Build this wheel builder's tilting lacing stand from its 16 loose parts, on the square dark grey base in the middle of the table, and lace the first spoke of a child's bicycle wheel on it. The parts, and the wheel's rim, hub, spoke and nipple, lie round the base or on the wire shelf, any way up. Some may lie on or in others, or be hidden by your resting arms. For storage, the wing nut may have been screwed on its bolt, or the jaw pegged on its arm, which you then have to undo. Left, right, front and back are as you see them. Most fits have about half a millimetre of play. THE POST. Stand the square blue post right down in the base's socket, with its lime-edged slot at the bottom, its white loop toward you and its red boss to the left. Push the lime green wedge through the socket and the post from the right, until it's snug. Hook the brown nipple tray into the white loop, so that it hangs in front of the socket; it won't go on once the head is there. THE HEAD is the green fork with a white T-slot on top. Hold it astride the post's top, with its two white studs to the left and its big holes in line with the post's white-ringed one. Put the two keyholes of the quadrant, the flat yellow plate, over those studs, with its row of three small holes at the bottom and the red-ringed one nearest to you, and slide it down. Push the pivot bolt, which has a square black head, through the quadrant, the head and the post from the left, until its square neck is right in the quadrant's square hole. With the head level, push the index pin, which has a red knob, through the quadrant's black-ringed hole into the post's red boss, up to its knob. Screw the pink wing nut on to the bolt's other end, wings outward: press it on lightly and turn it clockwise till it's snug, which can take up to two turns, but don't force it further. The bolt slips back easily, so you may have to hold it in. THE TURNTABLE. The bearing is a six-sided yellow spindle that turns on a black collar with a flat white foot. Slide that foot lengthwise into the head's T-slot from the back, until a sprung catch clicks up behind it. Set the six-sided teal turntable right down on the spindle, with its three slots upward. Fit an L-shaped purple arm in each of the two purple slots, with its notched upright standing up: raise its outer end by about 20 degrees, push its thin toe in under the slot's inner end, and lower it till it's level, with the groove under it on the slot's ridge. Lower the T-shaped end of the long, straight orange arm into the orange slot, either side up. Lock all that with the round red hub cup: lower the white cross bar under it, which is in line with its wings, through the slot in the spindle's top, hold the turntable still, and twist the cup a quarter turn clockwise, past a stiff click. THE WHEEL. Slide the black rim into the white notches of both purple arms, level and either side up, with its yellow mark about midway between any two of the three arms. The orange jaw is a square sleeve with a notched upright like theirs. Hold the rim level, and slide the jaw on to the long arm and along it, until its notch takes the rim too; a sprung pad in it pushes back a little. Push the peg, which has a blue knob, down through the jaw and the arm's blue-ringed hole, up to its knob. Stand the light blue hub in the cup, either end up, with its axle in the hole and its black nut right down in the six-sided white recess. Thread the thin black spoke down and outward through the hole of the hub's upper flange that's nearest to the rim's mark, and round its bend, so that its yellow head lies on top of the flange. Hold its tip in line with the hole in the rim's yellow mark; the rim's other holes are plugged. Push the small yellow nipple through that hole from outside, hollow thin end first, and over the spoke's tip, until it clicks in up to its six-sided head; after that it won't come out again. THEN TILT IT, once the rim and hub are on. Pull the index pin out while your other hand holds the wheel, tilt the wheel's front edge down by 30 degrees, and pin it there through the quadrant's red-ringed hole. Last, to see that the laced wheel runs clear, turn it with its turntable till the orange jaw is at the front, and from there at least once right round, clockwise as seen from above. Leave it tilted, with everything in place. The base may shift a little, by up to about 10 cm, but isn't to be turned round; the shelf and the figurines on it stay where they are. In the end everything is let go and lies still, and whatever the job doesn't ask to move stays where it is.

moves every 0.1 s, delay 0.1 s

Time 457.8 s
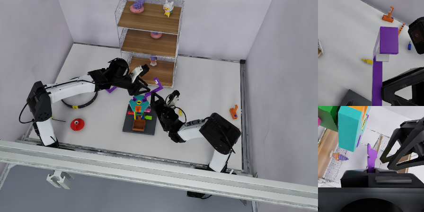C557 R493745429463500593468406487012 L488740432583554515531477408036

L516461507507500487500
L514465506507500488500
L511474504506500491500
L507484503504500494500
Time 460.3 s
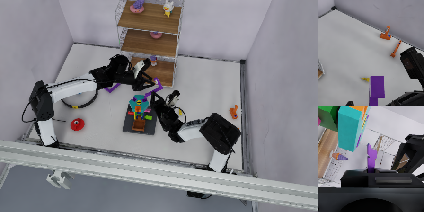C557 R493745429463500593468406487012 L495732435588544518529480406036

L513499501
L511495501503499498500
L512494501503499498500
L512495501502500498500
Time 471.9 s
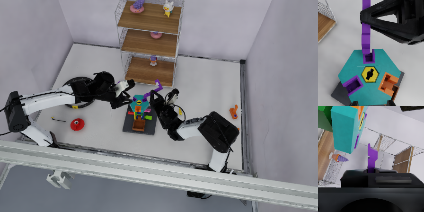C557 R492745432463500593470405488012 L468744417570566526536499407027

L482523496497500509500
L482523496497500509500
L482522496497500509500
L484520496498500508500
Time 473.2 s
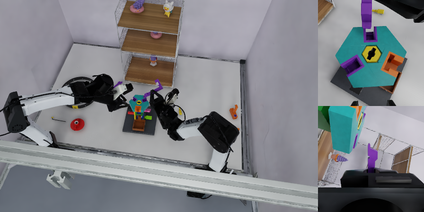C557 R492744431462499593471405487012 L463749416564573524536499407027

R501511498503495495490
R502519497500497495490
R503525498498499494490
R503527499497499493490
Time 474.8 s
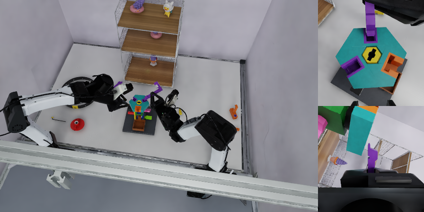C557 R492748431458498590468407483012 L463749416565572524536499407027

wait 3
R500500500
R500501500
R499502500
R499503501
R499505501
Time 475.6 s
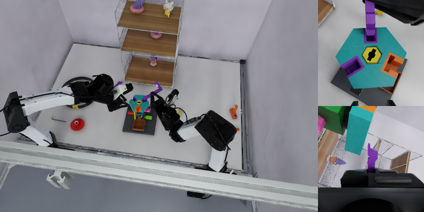C557 R492748431458497590468407482012 L463749416565572524536499407027

R499506500
R499507500
R500508500
R499510499
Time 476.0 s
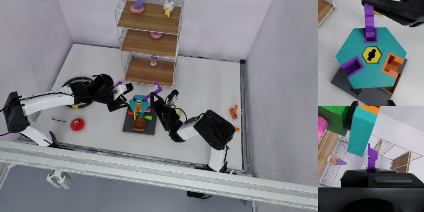C557 R492749431458497590468407482012 L463749416565572524536499407027

R500512499
R500511499
R500511499
R500509499498500498490
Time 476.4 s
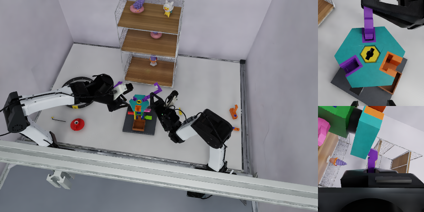C557 R492750431458496590469407481012 L463749416565572524536499407027

R500506499
R500505499
R500505499
R500505499
R500504499
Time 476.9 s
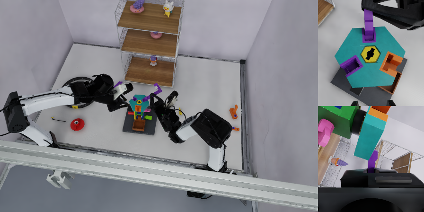C557 R492751431457497590469407482012 L463749416565572524536499407027

R500504499
R499503499
R499502499
R499502500
R499502500
R499502500
hold
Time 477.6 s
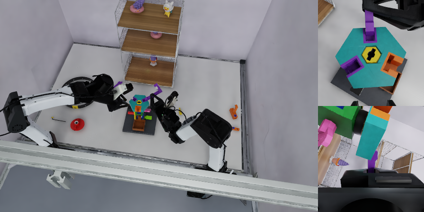C557 R492752431457497590468407482012 L463749416565572524536499407027

hold
hold
hold
hold
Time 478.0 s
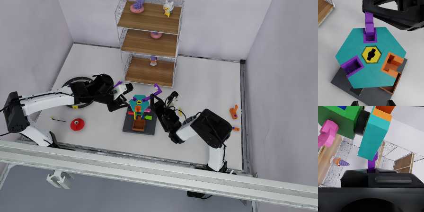C557 R492753431457498590468407483012 L463749416565572524536499407027

hold
R500503500499500499490
R499508500498500498490
R499511499497499497490
R499513499497499497490
R496511497497498498490
R492511495497497498490
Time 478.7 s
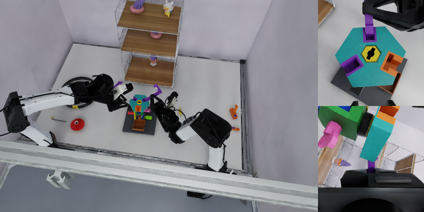C557 R492754431457499590467407484012 L463749416565572524536499407027

R490511494497496499490
R488511493497496499490
R487510493497495499490
R485510492496495498490
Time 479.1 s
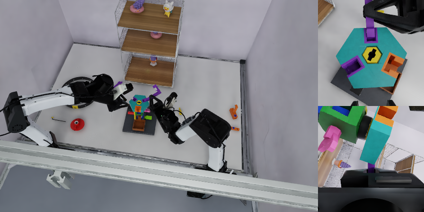C557 R491754430456499590468407484012 L463749416565572524536499407027

R486510493496495499490
R486509493496495499490
R487509494495494504490
R486509494493494508490
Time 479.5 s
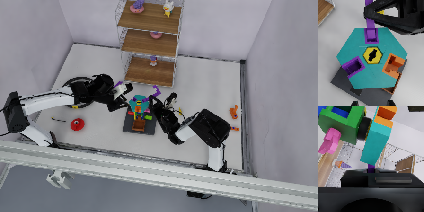C557 R490754430457499590470406485012 L463749416565572524536499407027

R486510494492494511490
R487509493492493512490
R488509494492494512490
R489510494492494512490
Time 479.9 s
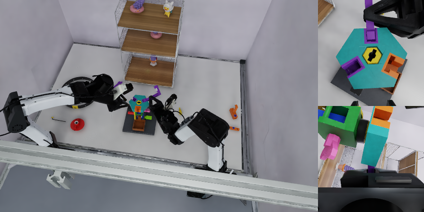C557 R490755430457499590479403489012 L463749416565572524536499407027

R490511495492494512490
R491513495492495511490
R492514496492495510490
R493516496492495509490
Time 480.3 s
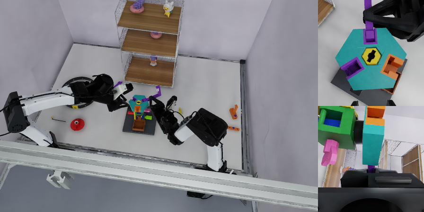C557 R490757430457499590491401495012 L463749416565572524536499407027

R493514495494495506490
R493513495495495503490
R493512495496495500490
R492511495497495499490
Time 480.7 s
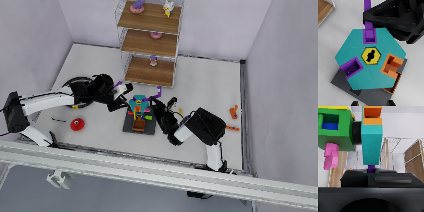C557 R490758431457499590499400498012 L463749416565572524536499407027

R492511495497495499490
R493511495497495498490
R493511495497495498490
R493511495497495498490
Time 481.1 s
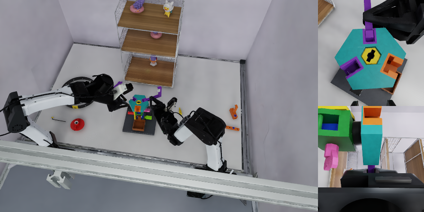C557 R490758431457498590499400498012 L463749416565572524536499407027

R492511495497495498490
R495506497499497499490
R499501499500499499490
R499501499
R498501499
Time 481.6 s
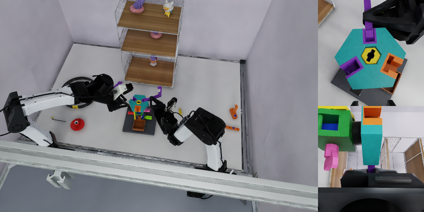C557 R490758431457498590500400498012 L463749416565572524536499407027

R498501499
R498501499
R498501499
R498501499
R498501499
R498501499
R499501499 L496493513503503495507
R500499500 L491487526505505490507
R501499500500500499490 L489482533507507487500
L492488533506505489500
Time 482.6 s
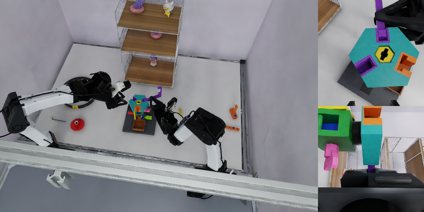C557 R490758431457498590500400498012 L459749422566570527538500408033

L498497529505502491500
L499509529503498495500
L500513523502498497500
L499519526501496498500
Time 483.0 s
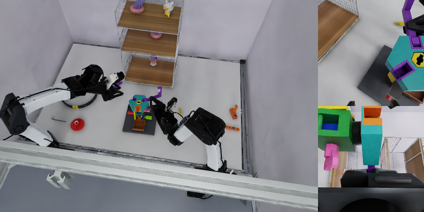C557 R490758431457498590500400498012 L455748433569564533542502409033

L496523528500495499500
L493527533500492499500
L496521525500494499500
R499499499500499499490 L495521524500494499500
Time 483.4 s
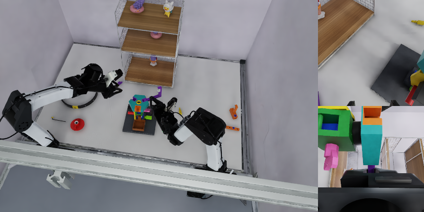C557 R490758431457499590499400498012 L451756443566564539550502413033

R497499498501498499490 L492522526500493499500
R496499498501497500490 L487527533499490500500
R496499498501497500490 L490524525498492500500
R494499499501493500490 L488524523498492500500
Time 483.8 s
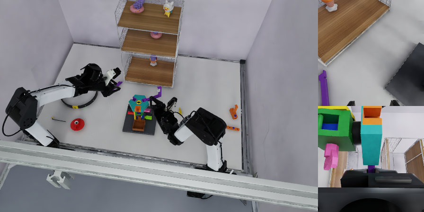C557 R490758431457499590499400498012 L447761450563565543555502417033

R492499499501489500490 L486524522499491499500
R491499500501486500490 L481529527498489500500
R491499498501488500490 L486525521498492500500
R492499499501489500490 L485526521498492500500
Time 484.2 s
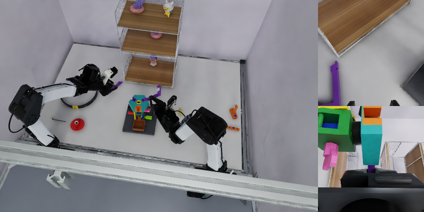C557 R490758432450499587499400498012 L442768456558566548563501422033

R493499500501490500490 L484525520499491500500
R493499501501489500490 L481528522498490500500
R493499500501491500490 L484526519498491500500
R494499501500492500490 L489524516498493500500
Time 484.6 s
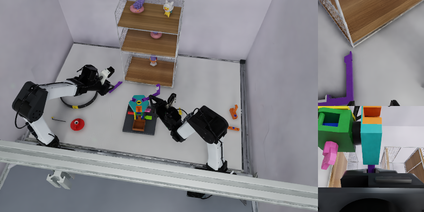C557 R489758433442499582499400498012 L435776462552568552570501429033

R495499502500494500490 L493521513499495500500
R495499502500494500490 L495520512499496500500
R495499502500495500490 L495521510498496500500
R495499502501495500490 L496518509498496500500
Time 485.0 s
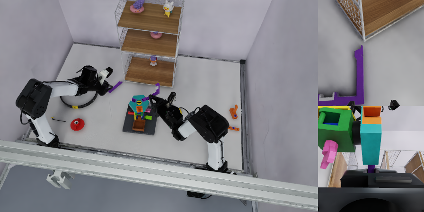C557 R489758433439499579499400498012 L432781466549569553573501432033

R496499502501496500490 L497516507498497499500
R496499502501496500490 L497514507498497499500
R495499502501497500490 L497514506498497500500
R495499502500497501490 L498514506498497500500
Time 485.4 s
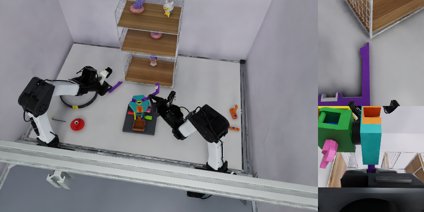C557 R489758433437499578499400498012 L431784467548570554575500433033

R496499503 L499514505
R496499503 L499511504
R496499502 L500508504
R496499502 L500506503
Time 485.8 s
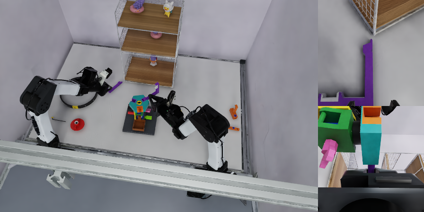C557 R488758433436499577498400498012 L430786468547570554575500434033

R496499502 L501506502
R497499502 L500506501
R498499502 L500507501
R499499502 L500506501
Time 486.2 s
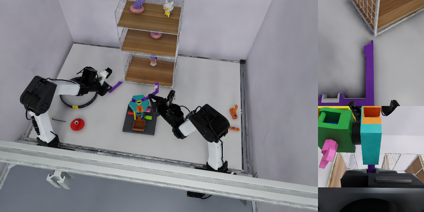C557 R488758434435499576498400498012 L430786468547570554576500435033

R500499502 L500504501
hold
hold
hold
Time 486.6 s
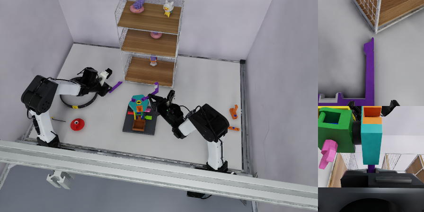C557 R488758434435499576499400498012 L430788468546571553576499435033

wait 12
L506507508
L510512514501500500500
L514516518
L514514517
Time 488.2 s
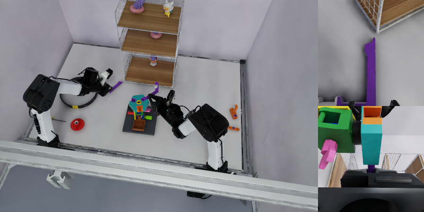C557 R488758434435499576499400498012 L431791470546572553576499435033

L514507514
L515502512503501498500
L513499509503501498500
L512500508
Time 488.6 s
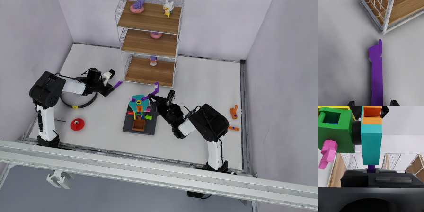C557 R488758434435499576499400498012 L432795474545572553577499436033

L511501507
L512502507
L513503507
L513503506501501499500
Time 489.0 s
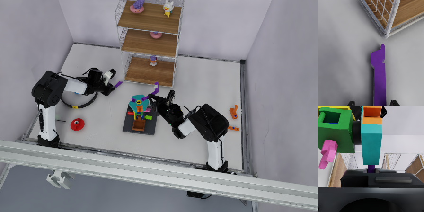C557 R488758434435499576499400498012 L433797476545571554577500436033

L512501505
L511498503
L510497501
L510496501
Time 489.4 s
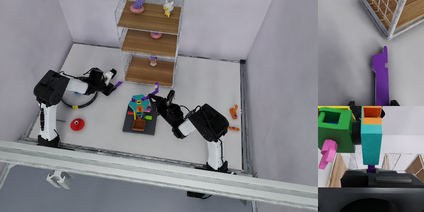C557 R488758434435499576499400498012 L434798477545572554577500437033

L510496501
L510497501
L509497500
L505499500
hold
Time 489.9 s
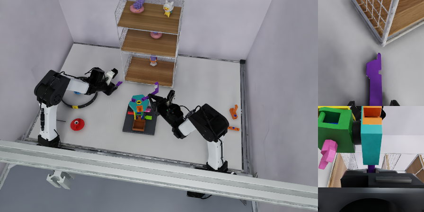C557 R488758434435499576499400498012 L436797477546571554576500435033

hold
hold
L499502499499500501466
L498503497498501502466
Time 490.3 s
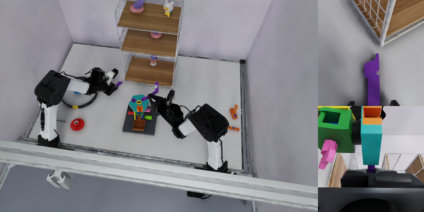C557 R488758434435499576499400498012 L436797477546571554576500435026

L495489494500502503482
L492475490502504504488
L490469489502505504488
L488457488508509505488
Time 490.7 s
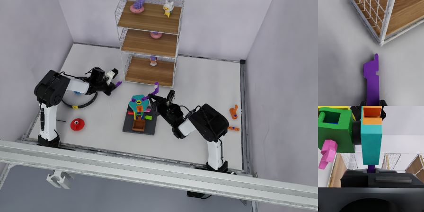C557 R488758434435499576499400498012 L436796476546571553576500435012

L487451488513514506490
L483457486516516509490
L480464485517518511490
L481472484517519513490
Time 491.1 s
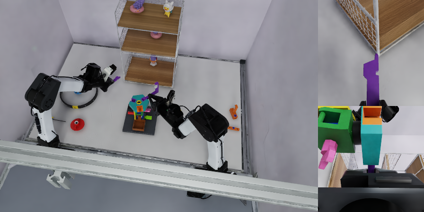C557 R488758434435499576499400498012 L434782475548566558569512429012

L483475483517520513490
L484475483518520513490
L484474483519520513490
L485473483520520513490
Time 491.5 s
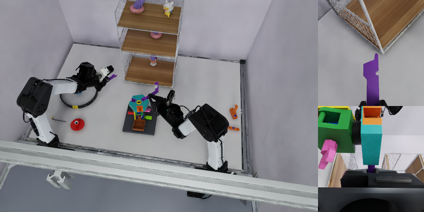C557 R488758434435499576499400498012 L429774472550561561554534423012

L486473483521520513490
L490474482521520514490
L494475481522520514490
L503476480522521513490
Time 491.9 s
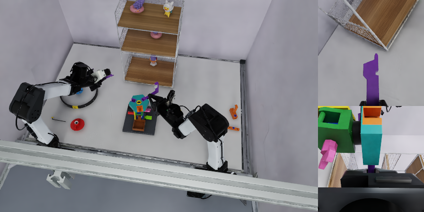C557 R488758434435499576499400498012 L426768469552557564538551423012

L509478478522521513490
L517478476523522513490
L524478474523523512490
L528477472523523511490
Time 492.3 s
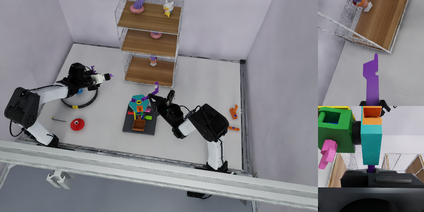C557 R488758434435499576499400498012 L428762465556552564518568429012

L528478472523522510490
L526478471523521510490
L525479469523520509490
L524478469524520509490
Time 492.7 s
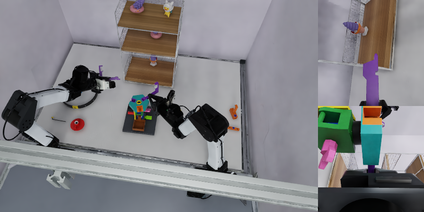C557 R488758434435499576499400498012 L438757458565546561498581441012

L522478469524519508490
L521479469525518508490
L520479468525517508490
L519479467526517507490
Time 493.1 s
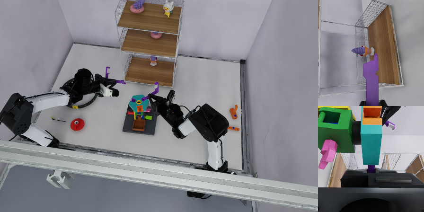C557 R488758434435499576499400498012 L447752449573540556482590460012

L517479467526516507490
L515479467526515505490
L514479469525514504490
L508484477520511503490
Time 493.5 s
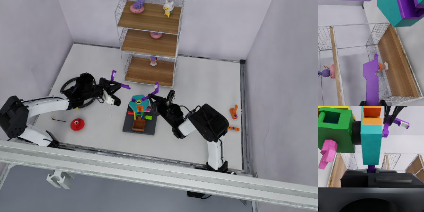C557 R488758434435499576499400498012 L455746438581532550470595486012

L506487480518509502490
L504491481516508502490
L505493479514508501490
L504493480513507500490
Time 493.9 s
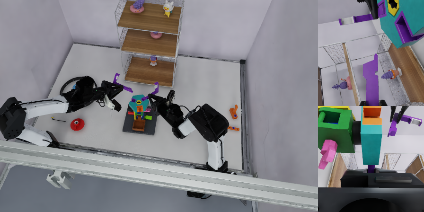C557 R488758434435499576499400498012 L457744434584529547468595500012

L501496486511505500490
L499499489508503500490
L498502492507502500490
L497504492505502499490
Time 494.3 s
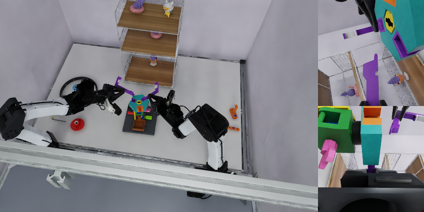C557 R488758434435499576499400498012 L459744430586527544467594507012

L497506492505502500490
L497505493504502500490
L498502494504502500490
L498501496504501499490
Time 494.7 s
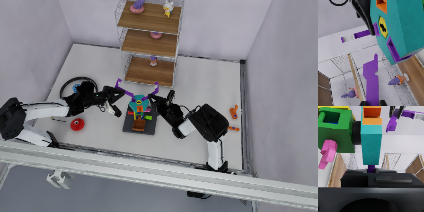C557 R488758434435499576499400498012 L459746429586526544467594509012

L497501496503501499490
L497502496503501500490
L497503496
L498502497
